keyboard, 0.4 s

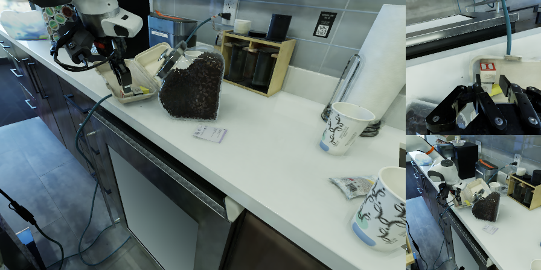R -222 242 588, 4 95 30, -59 -22 77, 40. Camera 303, 5 57 82, 100 -8 0

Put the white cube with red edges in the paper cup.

> a2 f10 w1
